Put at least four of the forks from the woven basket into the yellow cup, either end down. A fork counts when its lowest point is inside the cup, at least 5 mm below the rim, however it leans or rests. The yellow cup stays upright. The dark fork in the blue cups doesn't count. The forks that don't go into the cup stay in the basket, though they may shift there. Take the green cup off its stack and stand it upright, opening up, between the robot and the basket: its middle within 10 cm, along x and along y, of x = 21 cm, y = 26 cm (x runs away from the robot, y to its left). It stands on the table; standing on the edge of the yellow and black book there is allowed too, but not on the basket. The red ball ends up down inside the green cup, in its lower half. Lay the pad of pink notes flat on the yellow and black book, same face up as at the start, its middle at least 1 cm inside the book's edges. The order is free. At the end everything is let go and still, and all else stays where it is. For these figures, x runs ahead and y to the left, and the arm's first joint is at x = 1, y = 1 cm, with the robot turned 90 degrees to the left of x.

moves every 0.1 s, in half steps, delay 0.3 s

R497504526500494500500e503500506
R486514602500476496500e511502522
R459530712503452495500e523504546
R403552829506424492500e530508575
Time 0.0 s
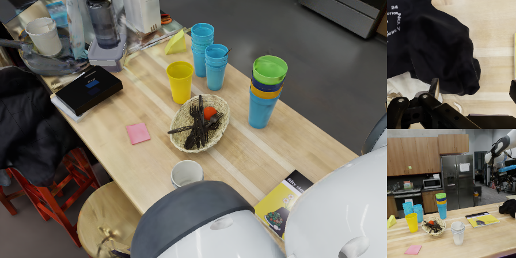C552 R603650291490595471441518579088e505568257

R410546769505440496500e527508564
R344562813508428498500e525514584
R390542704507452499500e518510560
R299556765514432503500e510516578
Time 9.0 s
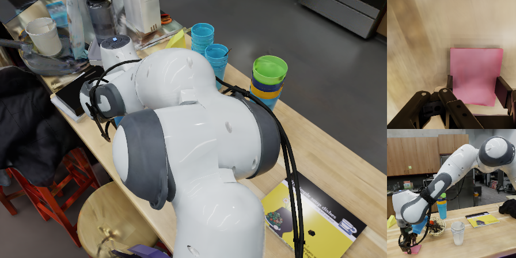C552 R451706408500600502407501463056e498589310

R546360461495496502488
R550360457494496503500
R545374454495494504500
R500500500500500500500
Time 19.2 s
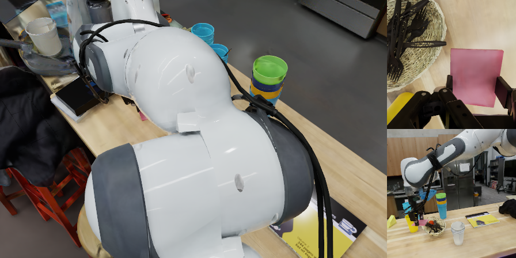C552 R464670400499600499407499464056e498575288

R639534473498552499490e512484461
R720556445498584499490e515476438
R781572408501612498490e508470413
R714554415503588495490e499472422
R722556378504600493490e483472409
R724556341504616493490e467472401
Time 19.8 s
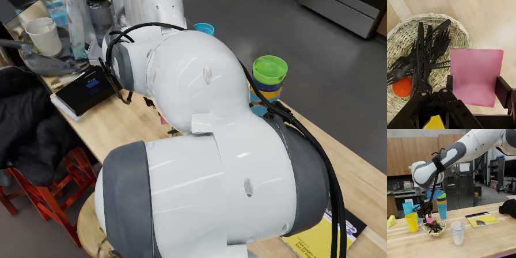C552 R479674399498600497402498482056e501575287

R666540364506592494490e462476414
R682546330506602492490e451478413
R673550309506612489490e441484416
R622538345506588489490e444488431
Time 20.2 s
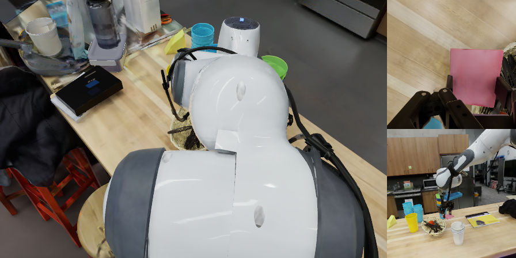C552 R521685383496600495408498539056e503571278

R612536338506586489490e438490437
R586530353506578489490e438494446
R564522376505566491490e442496455
R537512413505544491490e453498466
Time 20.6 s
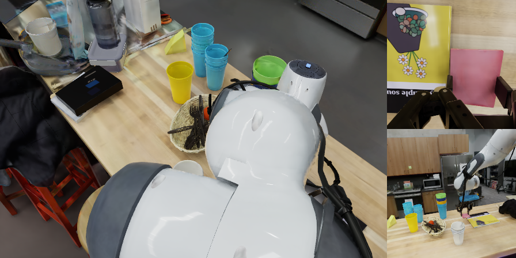C552 R547693360496600497436500577056e501569270

R514502453505524491490
R501496478504514493490
R498496487504510493490
R497496489504508493490
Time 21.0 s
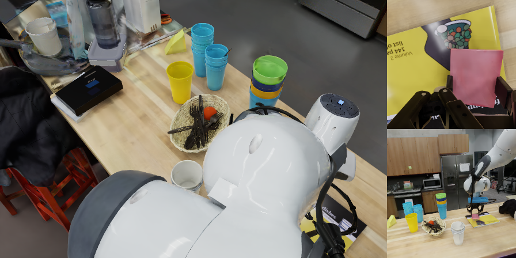C552 R557697344497600498460500592056e497569266

R497498489503506495490
R496498491503504495490
R497498494
R496498498
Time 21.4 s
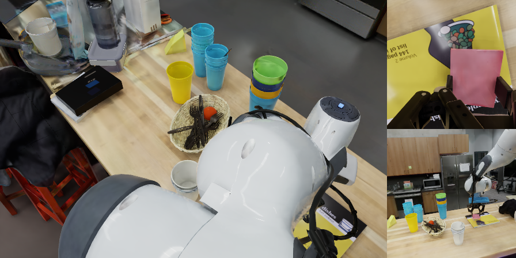C552 R557696343498600499463500593056e495569264

hold
hold
hold
R501502503
